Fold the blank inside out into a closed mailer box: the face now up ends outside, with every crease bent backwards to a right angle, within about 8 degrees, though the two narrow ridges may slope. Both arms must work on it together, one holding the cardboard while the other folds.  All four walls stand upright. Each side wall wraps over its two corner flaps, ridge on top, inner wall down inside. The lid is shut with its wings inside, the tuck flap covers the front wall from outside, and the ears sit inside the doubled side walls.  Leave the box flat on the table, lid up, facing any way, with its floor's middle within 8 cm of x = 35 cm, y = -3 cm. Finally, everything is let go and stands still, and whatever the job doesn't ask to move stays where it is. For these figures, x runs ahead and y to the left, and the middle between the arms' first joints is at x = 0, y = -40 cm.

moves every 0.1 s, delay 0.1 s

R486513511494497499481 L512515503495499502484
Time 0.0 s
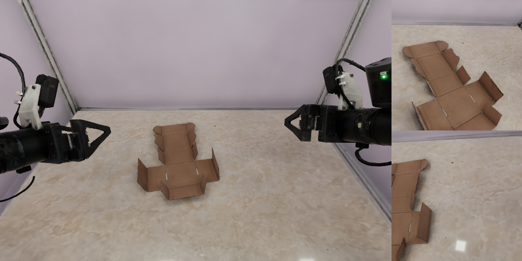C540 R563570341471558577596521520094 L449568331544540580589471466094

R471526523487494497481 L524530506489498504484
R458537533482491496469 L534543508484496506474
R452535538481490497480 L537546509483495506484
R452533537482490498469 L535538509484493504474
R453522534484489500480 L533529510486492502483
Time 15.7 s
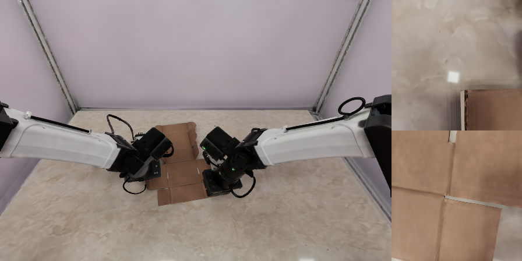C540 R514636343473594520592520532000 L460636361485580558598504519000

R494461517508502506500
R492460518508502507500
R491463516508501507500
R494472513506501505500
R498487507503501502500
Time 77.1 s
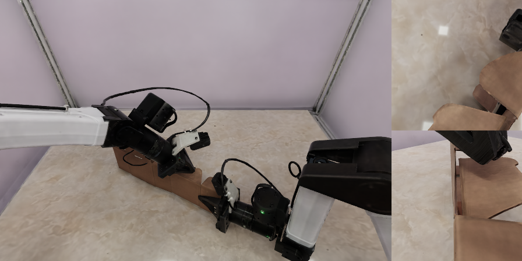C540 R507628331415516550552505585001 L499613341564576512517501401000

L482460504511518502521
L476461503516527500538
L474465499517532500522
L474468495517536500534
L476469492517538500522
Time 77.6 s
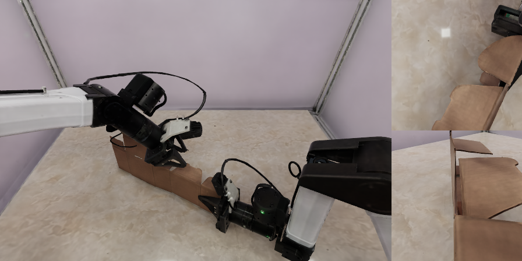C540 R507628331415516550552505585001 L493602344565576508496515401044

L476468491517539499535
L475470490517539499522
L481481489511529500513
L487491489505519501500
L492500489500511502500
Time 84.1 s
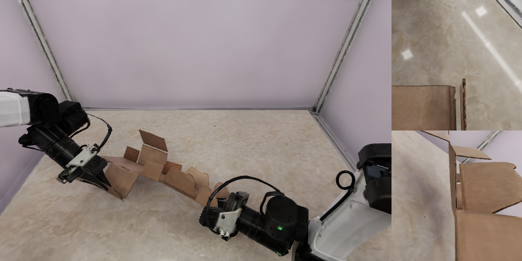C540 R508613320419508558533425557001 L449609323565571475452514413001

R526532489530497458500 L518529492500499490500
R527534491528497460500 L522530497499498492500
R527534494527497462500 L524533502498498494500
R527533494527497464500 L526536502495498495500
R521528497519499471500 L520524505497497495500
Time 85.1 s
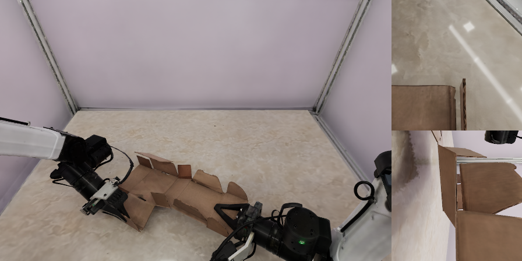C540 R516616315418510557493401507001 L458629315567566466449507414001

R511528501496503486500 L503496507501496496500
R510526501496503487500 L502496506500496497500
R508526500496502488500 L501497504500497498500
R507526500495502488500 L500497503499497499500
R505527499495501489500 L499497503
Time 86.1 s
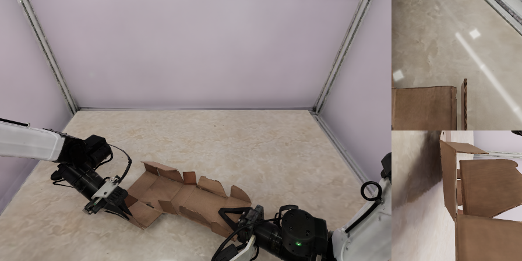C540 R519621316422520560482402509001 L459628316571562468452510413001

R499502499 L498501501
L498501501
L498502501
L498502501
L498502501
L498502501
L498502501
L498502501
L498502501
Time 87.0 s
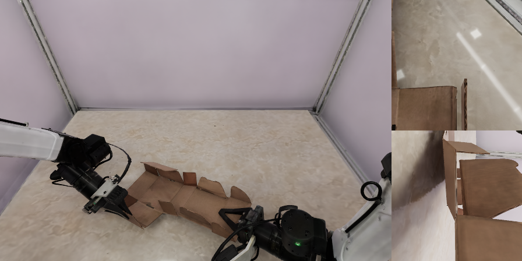C540 R519622315422521559481402510001 L459627316571562468452510413001

L499502501
L499502501
L499501501
R499498500 L499501501
R499498500
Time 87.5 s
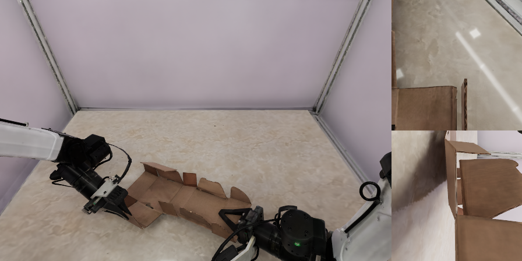C540 R519622315422522559480402510001 L459627316571563468453509412001

R499498500
R500502499
R501506498
R503509497 L500500501501500500514
R504509497 L500500501501500499515
R505505498 L501499500501501498527
R503499498 L506496497501503496516
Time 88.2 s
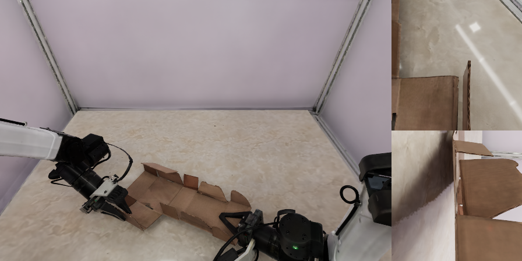C540 R520627315423523559479403511001 L457629317569566470455507411016

R501494499 L507496496501504495510
R500493499 L507496496501503495500
R500494499 L507496497501503495500
R501495499 L506496497500503496500
R501496499 L505481497500502496500
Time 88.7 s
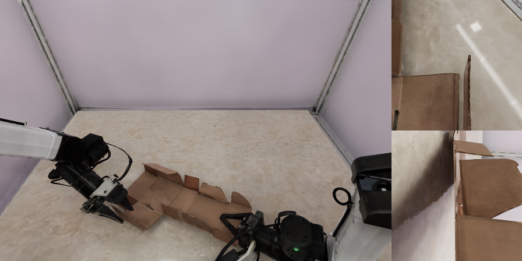C540 R520627315423523559480403511001 L457629317569565470454508412029

R500496499 L503467498
R499497500 L502455498
R499498500 L500448496
L512456506498500506492
L524467517498500512492
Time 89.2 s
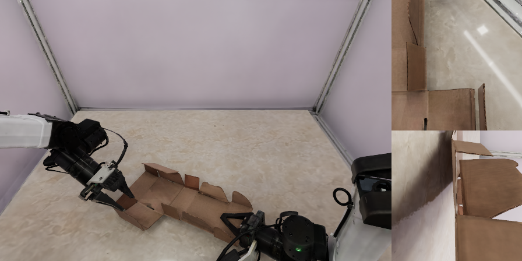C540 R521626315422522559481402510001 L460616320572564472453515413028

L536479529498499517487
L538493535498496521492
L536509537497494524490
L537516537498493525495
L539520537499493525494
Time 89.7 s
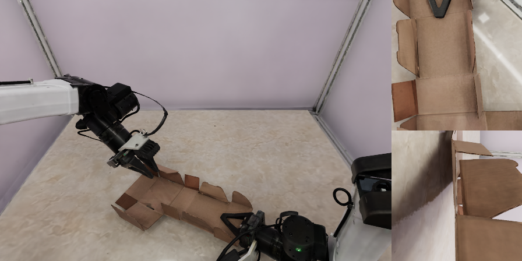C540 R521626315422521559481402510001 L478603333564572473447516416011

L540523537500493524500
L539524537501493524492
L537524537501493524500
L519521525500493521500
L499520510498493517500
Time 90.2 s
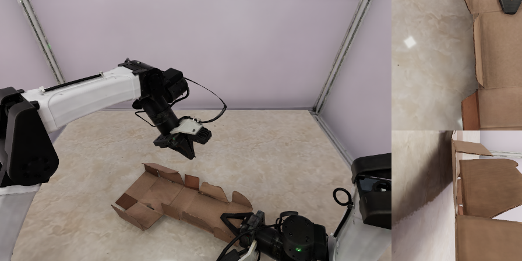C540 R521626315422521559481402510001 L501606349552583479446513417000

L481518497495493515500
L481511499497494511500
L486509502498495509500
L488507503499496508500
L490506503500496506500
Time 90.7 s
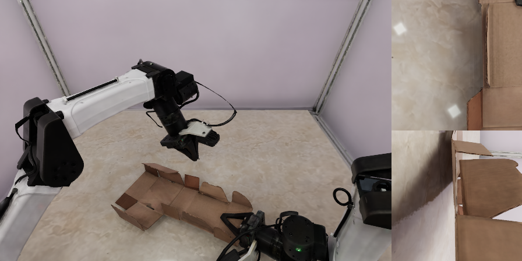C540 R521626315422521559481402510001 L501610349544587478448504415000

L494504504500497503500
L497503504
L499501503
L500501502
hold
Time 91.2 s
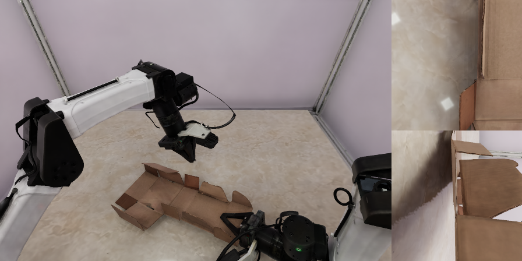C540 R521626315422521559481402510001 L499611349540589478450501413000

L501500502
L502498502
L502497501
L502497500
L501497500
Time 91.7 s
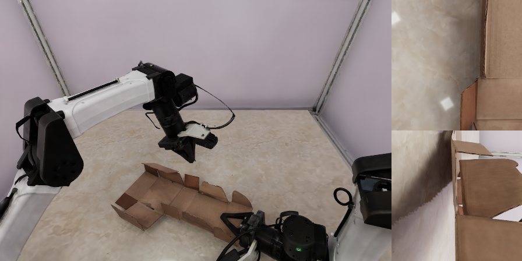C540 R521626315422521559481402510001 L499612350540589478450501413000

L501497500
L501497499
L506511502
L512524505
L513537505
L513547504
L509555501
L507555500
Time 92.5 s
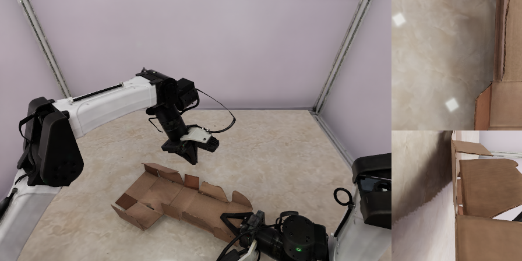C540 R521626315422521559481402510001 L500618351542589480450504413000

L504542494
L502527490
L500515488
L501501488
L503490490503501497500
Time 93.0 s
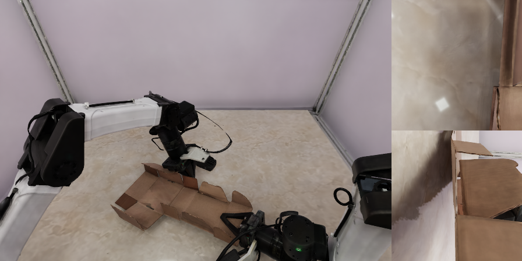C540 R520626315422521559481402510001 L498633349538589476451498413000

L505485491504501497500
L505487490503501498500
L504492489
L503496490
L503496492
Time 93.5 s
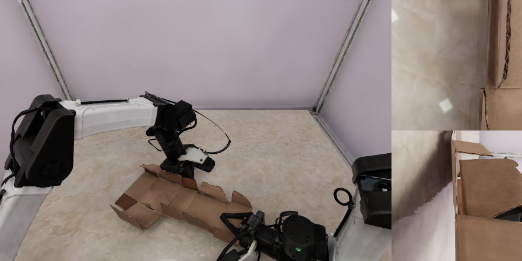C540 R520626315422521559481402510001 L498631347541589478451501413000

L510491494
L518486495
L528482490
L536482484
L537493473497501503500
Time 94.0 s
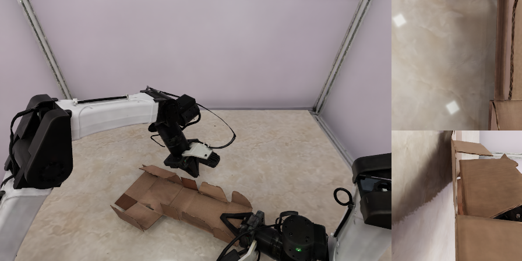C540 R520626315422521559481402510001 L503624348544588482451507413000

L537502467495500505500
L521510470495499507500
L506513476496498507500
L495513484497498506500
L492512489498498505500
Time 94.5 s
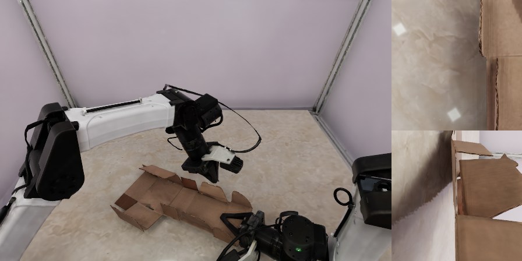C540 R520626315422521559481402510001 L514622338543588479449504414000

L496502493
L500493495
L501489496503500499500
L502490497503500499500
L499475503
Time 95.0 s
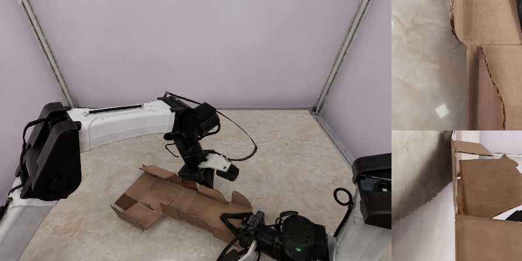C540 R520626315422521559481402510001 L511625336540589476450499413000

L495460510
L483454516502500495517
L470460518502501492517
L449483516498501489538
L443488515498502484525
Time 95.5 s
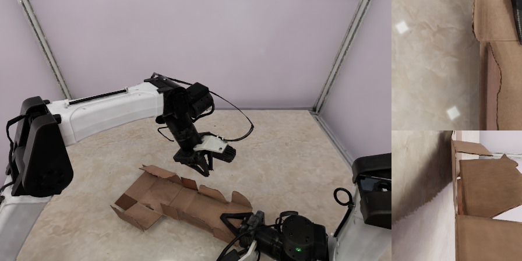C540 R520626315422521559481402510001 L507614341545587480452505413020

L448486515500504477540
L455482518503506472526
L459482518505507470540
L458485517505508471525
L475487509504507478516
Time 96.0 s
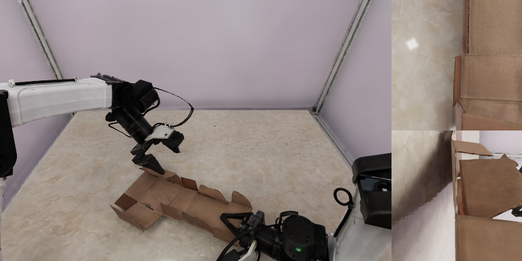C540 R520626315422521559481402510001 L481612349562576480457511411081

L492488501504507484500
L506489494503507489500
L511490489502507492500
L510491490501505494500
L509492491500504495500
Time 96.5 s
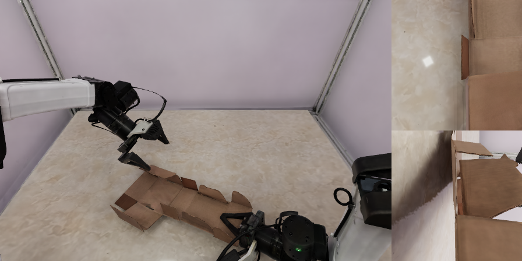C540 R520626315422521559481402510001 L475611353571567481457521412089

L507494492500503497500
L504496495
L501499498
hold
hold
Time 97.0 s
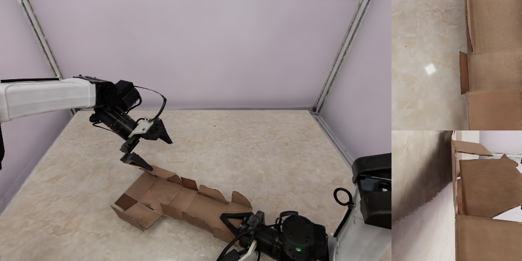C540 R520626315422521559481402510001 L477609351573565479455523414089

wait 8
L500513493498501502500
L501526487496502503500
L503536486497502503500
L507540492
L509528503502501500480
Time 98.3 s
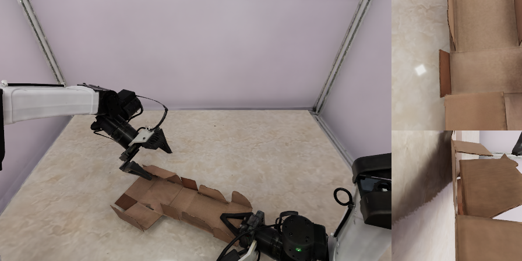C540 R520626315422521559481402510001 L477615346571565474453518414089

L509517512502500500480
L509510517501500501467
L509508518500500502479
L508506516499500502471
L506506511498500503483
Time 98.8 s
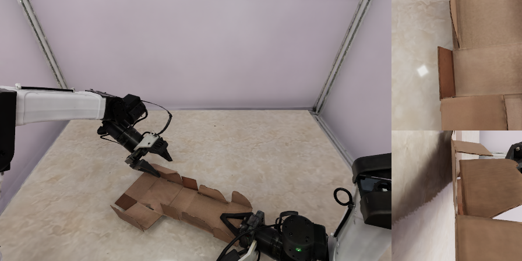C540 R520626315422521559481402510001 L479618349572565475452520415047

L504507508497500503472
L504508507497500503482
L504508507497500503472
L504508507497500503483
L503509505498500503493
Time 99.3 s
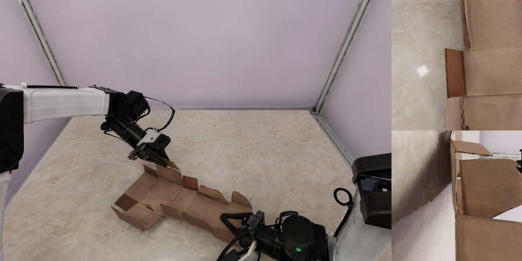C540 R520626315422521559481402510001 L480617351571565474452519414004

L502510504498500503500
L506510510499500503500
L510510517
L512511520
L511513517
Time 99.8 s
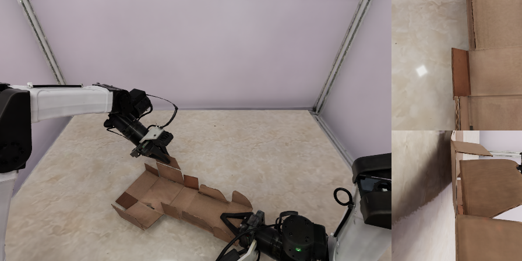C540 R521626315423521560481402510001 L482617354571565474452518414001

L508514513498500503500
L508515512498500503500
L506514509498500503500
L504513506
L502512503
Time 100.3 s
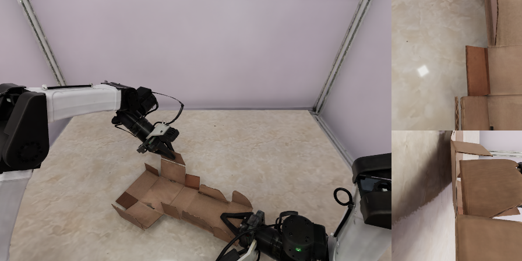C540 R521626315423521560481402510001 L485618358571565474452518414001

L502511503
L502511503
L502512503
L501511502
L499509500
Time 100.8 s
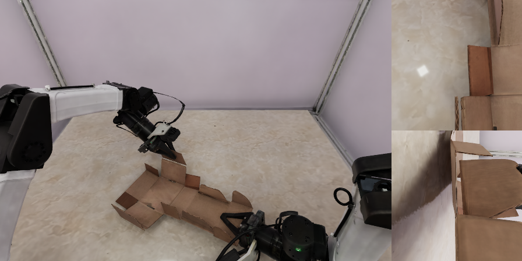C540 R521626315423521560481402510001 L486619359571565473452518414001

L498508499
L498507498
L498507498
L498506498
L498506498
L498506498
L498505498
L497505498
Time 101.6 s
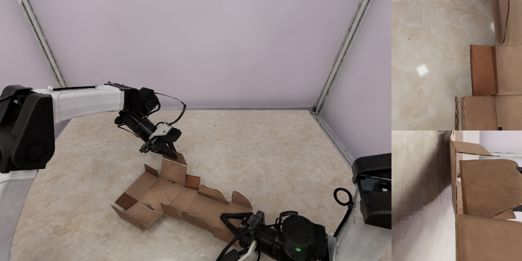C540 R520626315422521559481402511001 L486620360571565474452517414001

L497504498
L497504498
L497504498
L498504498
L498503498
L498503498
L498503497
L498502497
L498502498
L498502498
L499502498
L498502498
L499502498
L499502498
L499502498
L499502498
L499502498
L499502498
L499501498
L499501498
R501500501499501498500 L497500499499500498500
R501500501498501496500 L496499500498500497500
R501501501497500494500 L494498500497500495500
R501502501496501492500 L493497501496501494499
R501505501496501493500 L494498503497501495499
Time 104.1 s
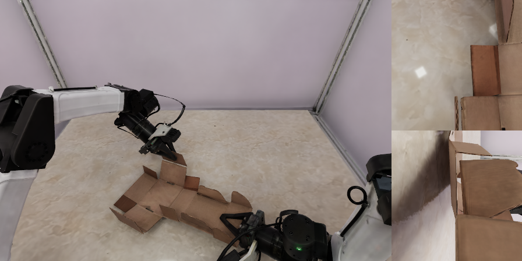C540 R520625314422523558480403511001 L486620359572564472452516414001

R501508502497501494500 L496500503499501497499
R502512501497501495500 L499502504
R503513501497501495500 L501504505
R503513501497501495500 L503505507
R503513501498501495500 L504506508
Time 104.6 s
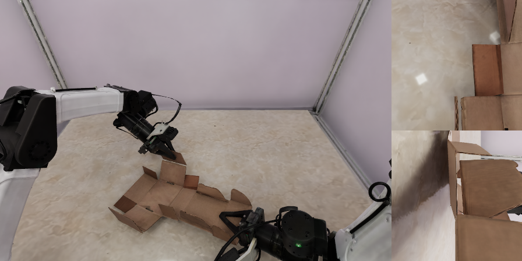C540 R520623314422524557479403512001 L486620360574560471453516413001

R502511501498501495500 L504506508
R502508502499501497500 L505505507
R503507502499501497500 L503501505
R504504502 L503497503
R504503503 L502493503
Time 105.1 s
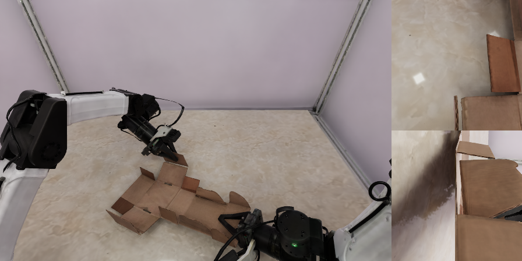C540 R519625313422528556475404513001 L486625362574560470453514413001

R504502504 L502492503503501499499
R504502503 L502492503503501499499
R504502503 L502492503503501499499
R504502503 L502492503503501499499
R504502503 L502492503503501498499
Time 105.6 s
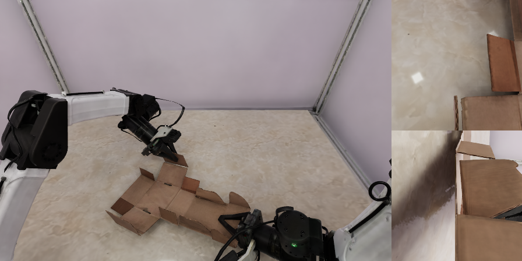C540 R519625313422529555475404514001 L486625362573561469453513413001

R504501503 L502493504503501498499
R503501503 L502495504503501498499
R503501503 L502496504504500498499
R503501502 L502497504503500498499
R502500501 L502498504503500498499
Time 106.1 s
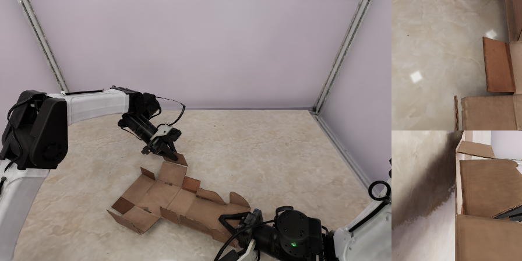C540 R519626314422529556474404514001 L486624362573561469452513413001

R502500501 L502498504503500498499
L501498504
L501498504
L500498503
L499498502
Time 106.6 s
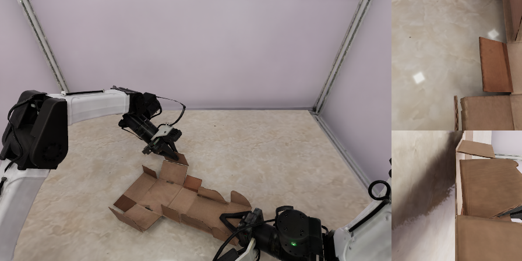C540 R520626314423529557474404514001 L487624362573561470452515414001

L499498502
L499498501
L498498501
L498498501
L498498500
L499498500
L499498499
L499497499
